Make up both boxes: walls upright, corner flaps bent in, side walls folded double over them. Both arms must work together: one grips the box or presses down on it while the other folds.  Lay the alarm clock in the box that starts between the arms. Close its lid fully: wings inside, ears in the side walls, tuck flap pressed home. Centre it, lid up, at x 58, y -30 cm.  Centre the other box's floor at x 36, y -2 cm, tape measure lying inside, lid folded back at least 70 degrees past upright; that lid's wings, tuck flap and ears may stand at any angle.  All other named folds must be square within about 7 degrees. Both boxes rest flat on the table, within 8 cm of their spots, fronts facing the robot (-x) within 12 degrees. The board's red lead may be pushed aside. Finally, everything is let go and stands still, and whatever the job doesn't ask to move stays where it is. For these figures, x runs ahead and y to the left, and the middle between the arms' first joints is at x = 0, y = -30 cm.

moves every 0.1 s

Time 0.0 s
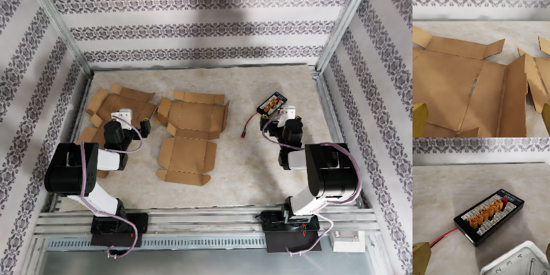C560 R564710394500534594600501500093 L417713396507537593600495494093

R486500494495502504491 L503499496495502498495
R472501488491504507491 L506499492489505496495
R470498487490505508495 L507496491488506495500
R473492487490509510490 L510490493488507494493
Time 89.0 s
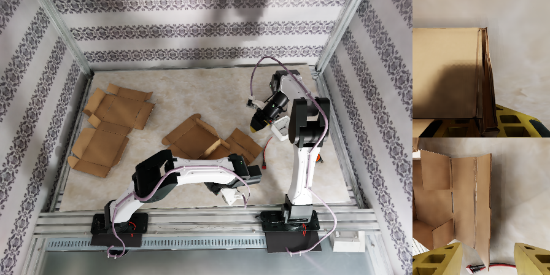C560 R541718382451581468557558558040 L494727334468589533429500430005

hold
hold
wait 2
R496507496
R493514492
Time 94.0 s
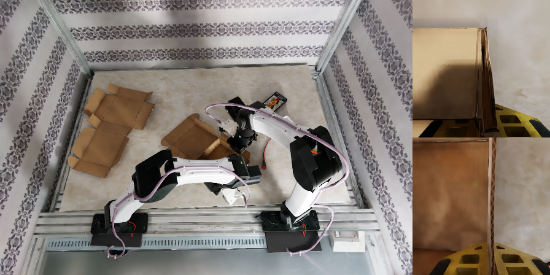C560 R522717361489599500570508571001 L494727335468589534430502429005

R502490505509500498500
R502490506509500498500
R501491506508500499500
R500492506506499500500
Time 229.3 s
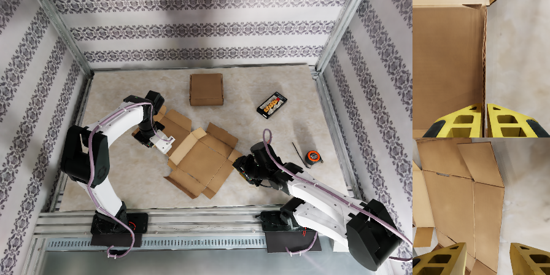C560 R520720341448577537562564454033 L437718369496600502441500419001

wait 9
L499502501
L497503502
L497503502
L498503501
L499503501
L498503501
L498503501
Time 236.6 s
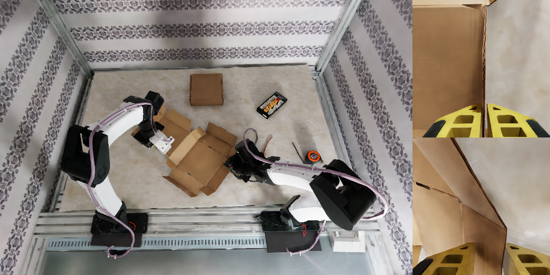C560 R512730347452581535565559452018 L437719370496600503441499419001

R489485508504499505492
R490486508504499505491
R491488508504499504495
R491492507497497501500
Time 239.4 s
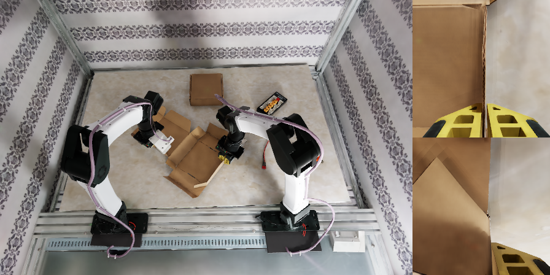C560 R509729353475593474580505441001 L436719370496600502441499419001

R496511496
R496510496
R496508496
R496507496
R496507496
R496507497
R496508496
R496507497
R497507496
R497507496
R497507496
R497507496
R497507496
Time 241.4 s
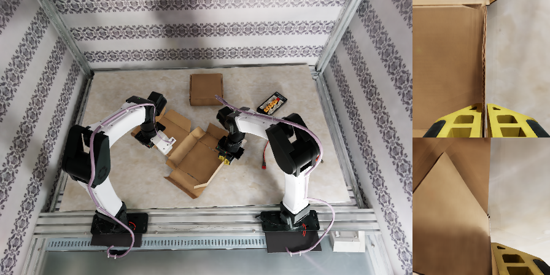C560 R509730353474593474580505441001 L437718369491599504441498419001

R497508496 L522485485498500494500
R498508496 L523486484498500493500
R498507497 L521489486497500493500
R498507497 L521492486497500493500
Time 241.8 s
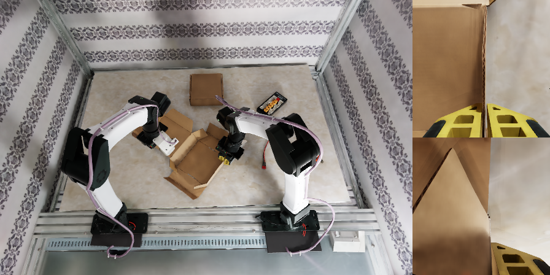C560 R509730352474593474580506441001 L439715367490599505441498419001

R498507497 L520494487497500493500
R498507497 L521495487497500493500
R498507497 L521496487497500493500
R498507497 L520498488497500493500
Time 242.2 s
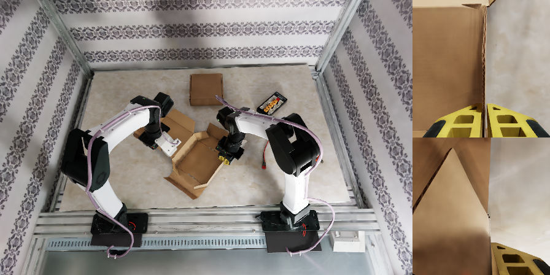C560 R509730352474593474580506441001 L442714366490599504441498419001

R498507497 L517499490497500493500
R498507497 L513501492498500493500
R498507497 L510501495499500495500
R498507497 L506501497499499496500
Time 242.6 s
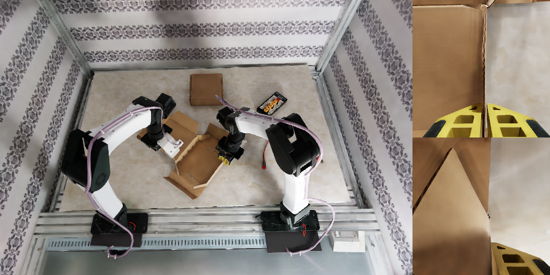C560 R509730352474593474580506440001 L445714364493600502441498420001

R498507497 L504501498500499497500
R498507497 L503501499500499497500
R499507497 L503500499
R499507497
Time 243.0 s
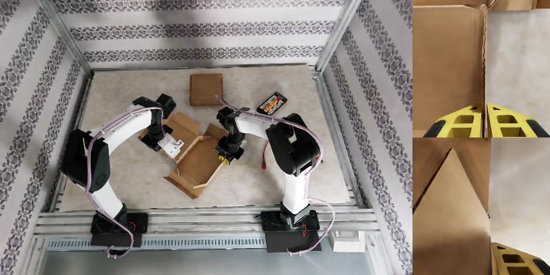C560 R509730352474593474580506440001 L446714363495600501440498420001

R499507497
R499507497
R499507497
R499507497 L500499501
R499507497
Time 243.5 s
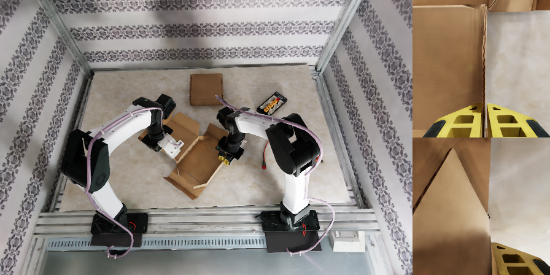C560 R509730352474593474580506440001 L446714363496600501440499420001

R499507497 L500499501
R499507497 L500499501
R499507497
R499507497
R499507497 L497499503
R499507497 L495499505
R499507497 L495499505
R499507497 L495499505
R499507497502499498499 L496499505
R499507497 L496499504
R499507497 L496499504
R499507497 L496499504
R499507497 L496499504
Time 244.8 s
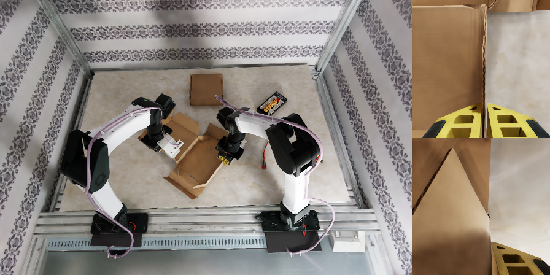C560 R508730352473593474580506440001 L446714363497600501440499420001

R499507497502499498499 L497499504
R500507497502499498499 L497499503
R500507497502499497499 L498499503
R500507497502499497499 L498499503
R500507497502499497499 L498499503
R501507497502499497499 L498499503
R501507497502499497499 L499499502
R501507497502499497499 L499499502
R501507497502499497499 L499499502
R501507497502499497499 L499499502
R501507497502499497499 L499499502
R501507497502499497499 L499499502
R501507497502499497499 L500499502
R501507497502499497499 L500499502
R501507497502499497499 L500499502
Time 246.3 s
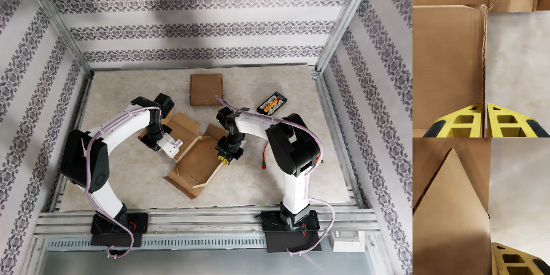C560 R508730352472593474579507440001 L445714363497600501440499420001

R501507497502499497499
R501507497502498497499
R501507497502498497499
R502507497502498497499
R501507497502498497499
R502507497502498497499 L498500502
R502507497502498497499 L496500503
R502507497502498497499 L496500503
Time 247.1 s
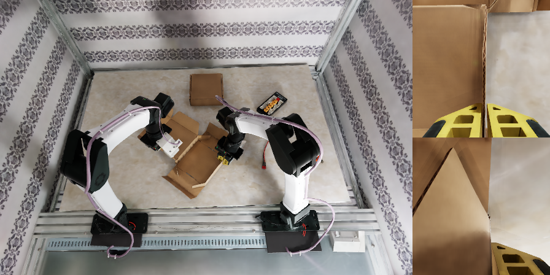C560 R507730353471592474579508439001 L445714364497600502440499420001

R502507497502498497499 L497501502
R503507497502498496499 L498501501
R504507497502498496499
R504507496502498496499
R504508496502498496499
R504507496502498495499
R505507496502498495499
R505507496502498495499
R504507496502498495499
R505508496502498495499
R505508496502498495499
R505507496502498495499
R505507496502498495499 L499501500
R505507496502498495499 L498501501
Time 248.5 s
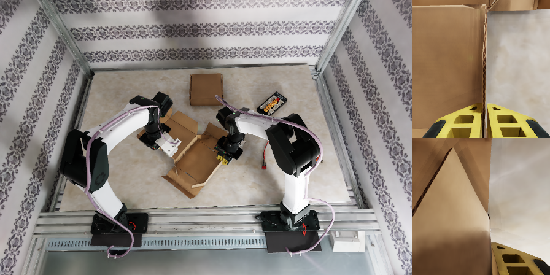C560 R507730353471592475579509439001 L444713364497600502440499420001

R505508496502498495499 L498501501
R505508496502498495499 L499501501
R505507496502498495499
R505507496502498495499
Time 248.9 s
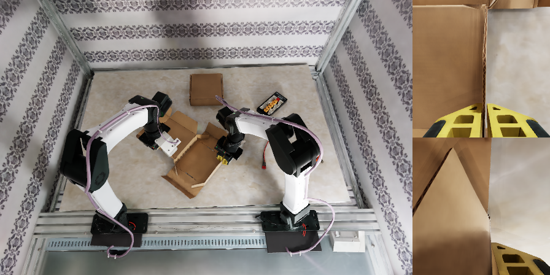C560 R507730353471592475579509439001 L444713365497600502440499420001

R505507496502498495499
R505508496502498495499
R505507496502498495499
R505507496502498495499
R505507496502498495499
R505507496502498495499
R505507496502498495499
R505507496502498495499
R505507496502498495499
R505507497502498495499 L500500500500500500520
R505507496502498495499 L500500500500500500520
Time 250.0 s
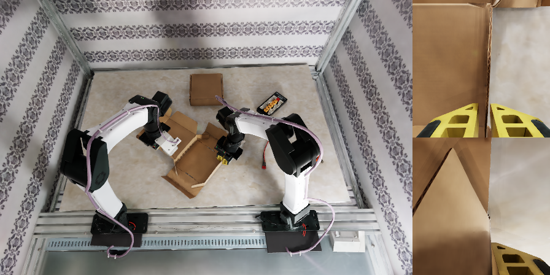C560 R507730353470592475579509440001 L444713366497600503442501419013

R505507497502498495499 L500501499499501500513
R505507497502499495499 L499503493497503501500
R506507498501499495499 L498504492497503502500
R507507498501500495499 L498503492497503502500
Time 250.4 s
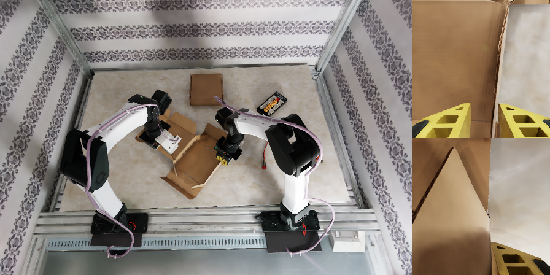C560 R506731352471592475580509441001 L444713367498600504442502418020

R507507498501500495499 L498503492497503501500
R507507498501500495499 L498503492497502501500
R507507498501500495499 L498492493497502501500
R507507498501500495499 L499480493497502501500
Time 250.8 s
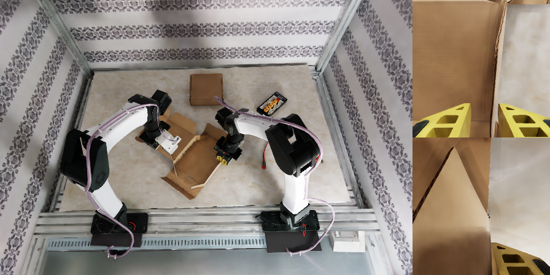C560 R506731352471592475580509441001 L444713366497600503442501419020

R507507498501500495499 L499469494
R507507498501500495499 L500460497
R507507498501500495499 L499470495
R507507498501500495499 L497482492
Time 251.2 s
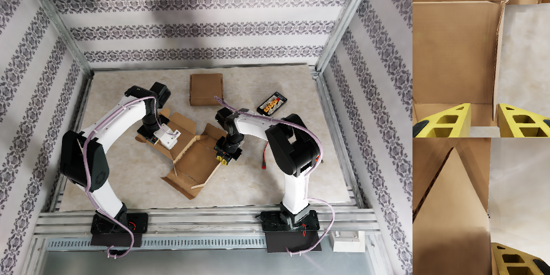C560 R506731352471592475580509441001 L444704367497600504441501419020

R507507498501500495499 L500488479503500499493
R507507498501500495499 L505486470509500496493
R507507498501500495499 L509489460517499493490
R507507498501500495499 L514491462524498490493
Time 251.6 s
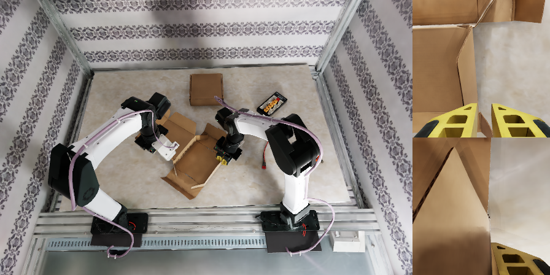C560 R506731352471592475580509441001 L445704355499600508438506421006

R507507498501500495499 L513494481520496491500
R507507498501500495499 L514502488520495490496
R507507498501500495499 L515509492519494490500
R507507498501500495499 L514512487518495491500
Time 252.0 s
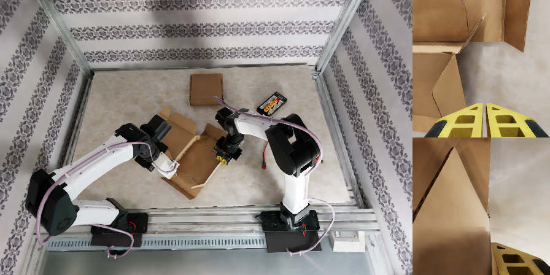C560 R506731352471592475580509441001 L446708345503598521438519424000

R507507498501500495499 L514507492517495490500
R507507498501500495499 L515504501517494489500
R507507498501500495499 L513505503514494490500
R507507498501500495499 L512503503513495491500
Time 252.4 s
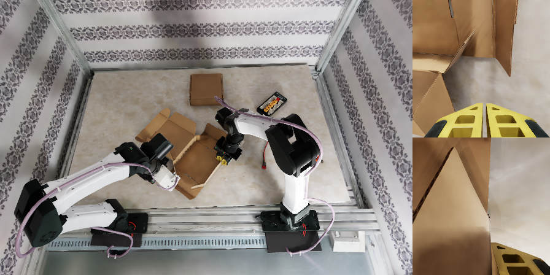C560 R506731352470592475580509441001 L447713340506595530439527425000

R507507498501500495499 L512500505512495491500
R507507498501500495499 L511498505511496491500
R507507498501500495499 L510497505510496491500
R507507498501500495499 L510497504509496492500
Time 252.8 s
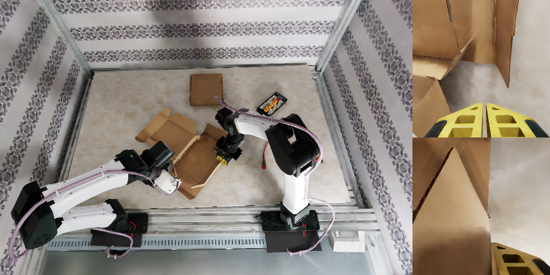C560 R506731352470592475580509441001 L448716338507593535441533426000

R507507498501500495499 L510498503509496492500
R507507498501500495499 L510497504508497492500
R507507498501500495499 L509495505507497492500
R507507498501500495499 L509492507507497492500
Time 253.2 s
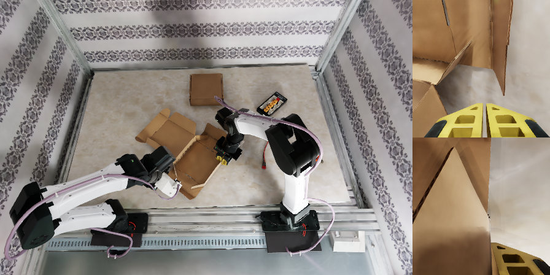C560 R506731352470592475580509441001 L448717337508592538442535427000

R507507498501500495499 L509492507506497493500
R507507498501500495499 L509492507506498493500
R507507498501500495499 L508493506505498494500
R507507498501500495499 L507494505504498495500
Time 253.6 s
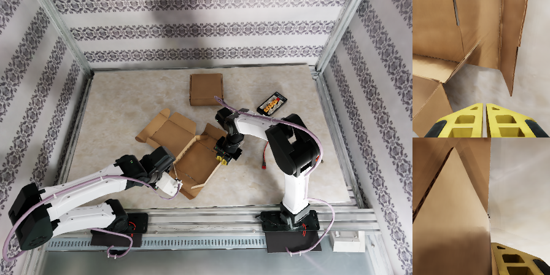C560 R506731352470592475580509441001 L450716338511591541444539427000

R507507498501500495499 L505496504503499496500
R507507498501500495499 L503498502
R507507498501500495499
R507507498501500495499
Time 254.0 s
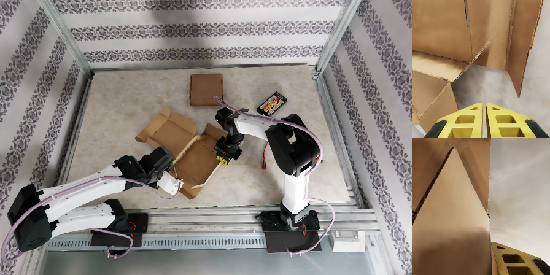C560 R506731352470592475580509441001 L451715339513589543446543428000

R507507498501500495499
R507507498501500495499
R507507498501500495499
R507507498501500495499 L501511502499499501500
R507507498501500495499 L503521505
R507507498501500495499 L504530510
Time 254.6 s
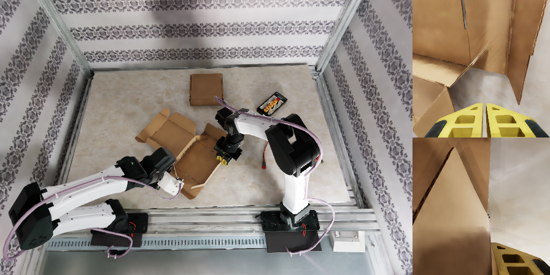C560 R506731352470592475580509441001 L451719339512590542445542427000

R507507498501500495499 L505533514
R507507498501500495499 L506520513
R507507498501500495499 L506508511502500497500
R507507498501500495499 L513500507502501497500
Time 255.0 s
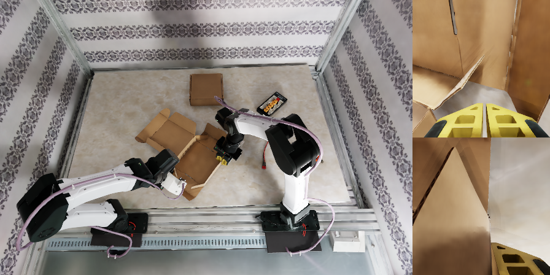C560 R506731352470592475580509441001 L452725342512590543447542427000

R507507498501500495499 L518501504
R507507498501500495499 L521502504
R507507498501500495499 L525499508
R507507498501500495499 L524493513
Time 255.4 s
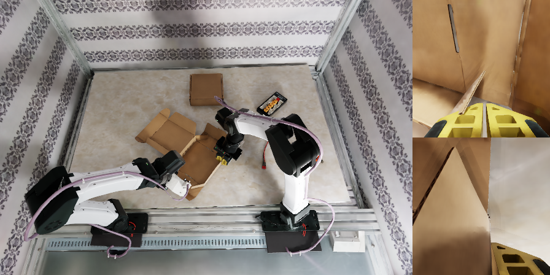C560 R506731352470592475580509441001 L456727342511590541445540427000

R507507498501500495499 L521492514502498498500
R507507498501500495499 L514494510
R507507498501500495499 L509495507
R507507498501500495499 L506496506
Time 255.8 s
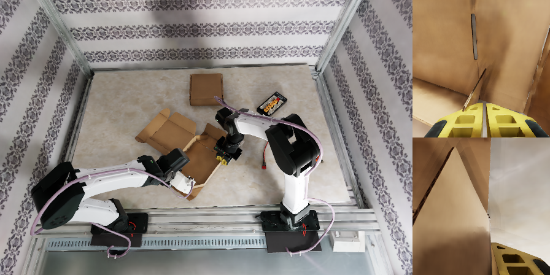C560 R506731352470592475580509441001 L459727343511590542446541427000

R507507498501500495499 L506496505
R507507498501500495499 L502487497
R507507498501500495499 L498478489
R507507498501500495499 L506476478
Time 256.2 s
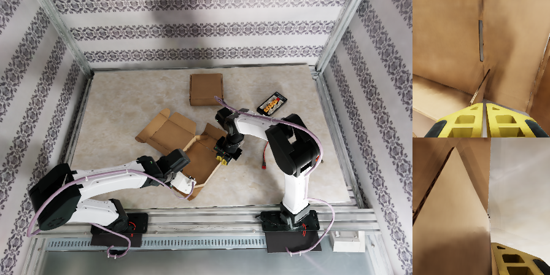C560 R506731352470592475580509441001 L461724342514589544446544428000

R507507498501500495499 L514479470
R507507498501500495499 L519486466498498502500
R507507498501500495499 L508494478498496503500
R507507498501500495499 L506497479498494505500
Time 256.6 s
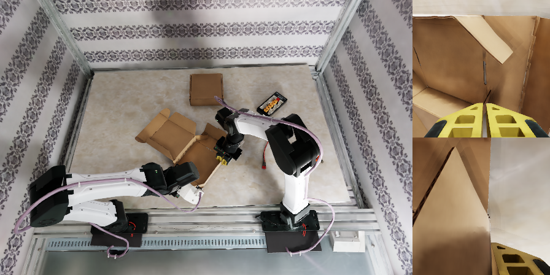C560 R506731352470592475580509441001 L469718333518588544446546430000

R507507498501500495499 L508496477498494505500
R507507498501500495499 L518493470499496505500
R507507498501500495499 L510494480499496504500
R507507498501500495499 L508494481499495504500
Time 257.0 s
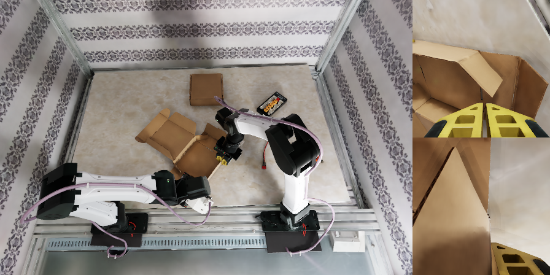C560 R506731352470592475580509441001 L477716324518588543446545429000

R507507498501500495499 L508495478500495505500
R507507498501500495499 L516493471500496505500
R507507498501500495499 L511506485500496505500
R507507498501500495499 L501520504500495505500
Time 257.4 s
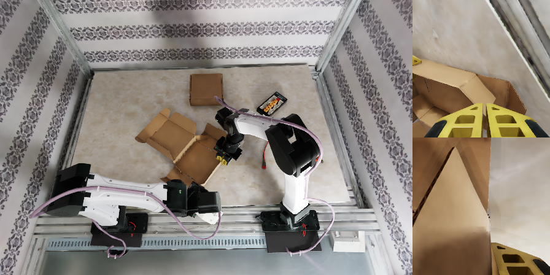C560 R506731352470592475580509441001 L484715316518589542446545429000

R507507498501500495499 L493532517501496506500
R507507498501500495499 L494538521501497505500
R507507498501500495499 L496529515501499504500
R507507498501500495499 L500516510
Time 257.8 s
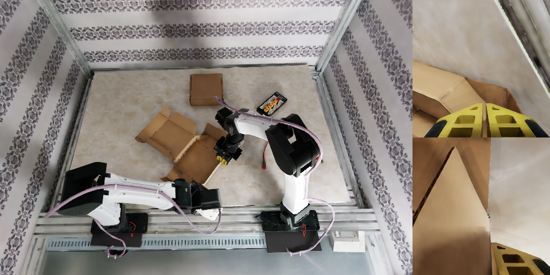C560 R506731352470592475580509441001 L482724320512589543447543426000

R507507498501500495499 L494506513
R507507498501500495499 L484504521
R507507498501500495499 L480505529500501503500
R507507498501500495499 L484501531
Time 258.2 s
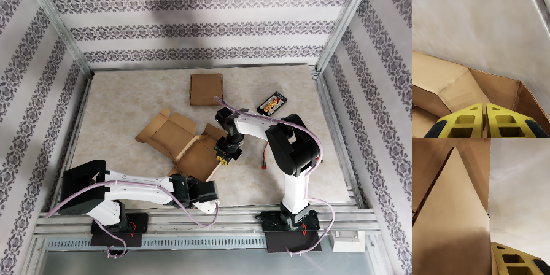C560 R506731352470592475580509441001 L479726327510589544449543426000

R507507498501500495499 L495498525499503500500
R507507498501500495499 L500500518499504501500
R507507498501500495499 L501501508498505501500
R507507498501500495499 L501501503498504501500
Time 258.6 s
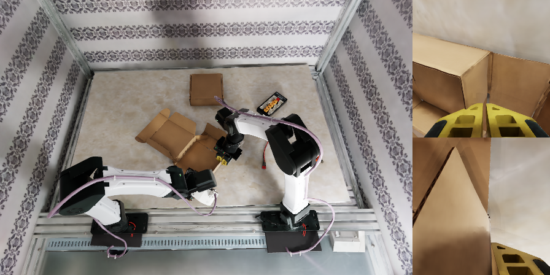C560 R506731352470592475580509441001 L478725333511588546448544427000

R507507498501500495499 L501502500497504501500
R507507498501500495499 L500502500497503501500
R507507498501500495499 L495491493497502501500
R507507498501500495499 L489480485
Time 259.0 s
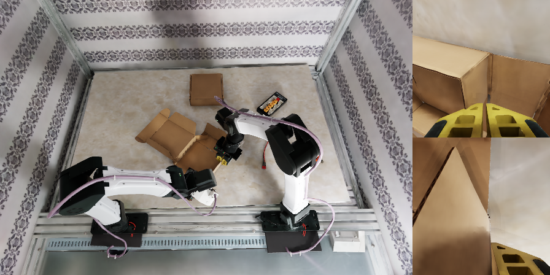C560 R506731352470592475580509441001 L478725332512588545447544427000

R507507498501500495499 L482470482497499508514
R507507498501500495499 L477464480497497516509
R507507498501500495499 L474471482496495522520
R507507498501500495499 L466483485497494525513
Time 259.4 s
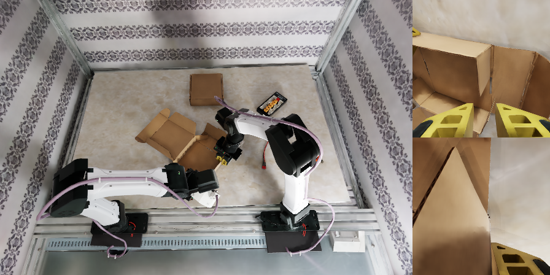C560 R506731352470592475580509441001 L479713328508590543446540426019

R507507498501500495499 L459495488497494527508
R508507498501500495499 L463499491498495523500
R507507498501500495499 L469497493499496519517
R507507498501500495499 L474496494500496517517
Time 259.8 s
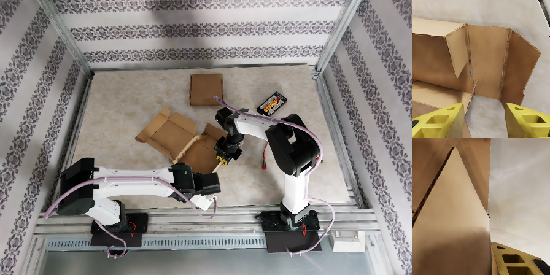C560 R506731352470592475580509441001 L472713325492591541443529423036

R507507498501500495499 L476496494500497516509
R507507498501500495499 L476496495500497516500
R507507498501500495499 L476496495500497516500
R507507498501500495499 L477495495500497516500
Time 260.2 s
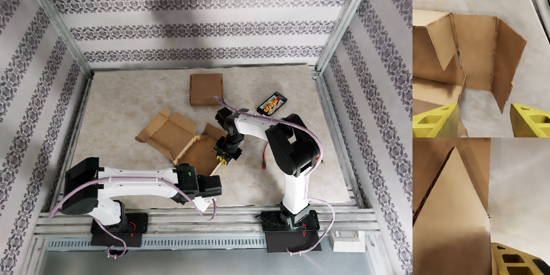C560 R506731352470592475580509441001 L469712324483590539443524421040

R507507498501500495499 L480496496500498514500
R507507498501500495499 L482495498501499512500
R507507498501500495499 L484496499501499510500
R507507498501500495499 L486496499501500509500
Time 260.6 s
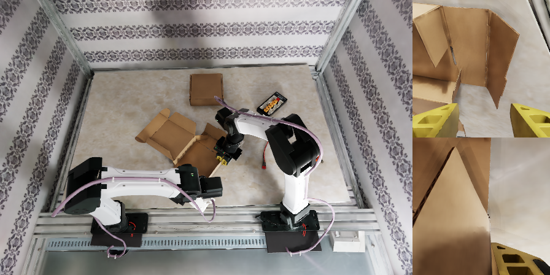C560 R506731352470592475580509441001 L468712323479590539443521420040

R507507498501500495499 L487496499501500509500
R507507498501500495499 L487496499501500509500
R508507498501500495499 L488496499501500508500
R508507498501500495499 L489497499500500506500
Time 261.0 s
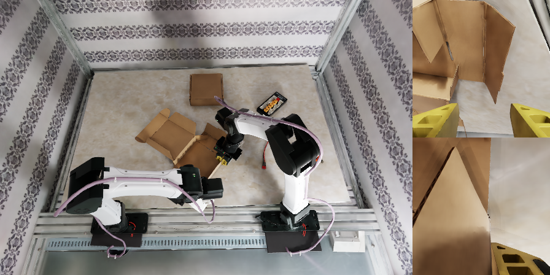C560 R506731352470592475580509441001 L466712323475588540442519421040

R507507498501500495499 L492498500500500504500
R507507498501500495499 L496499500
R507507498501500495499
R508507498501500495499
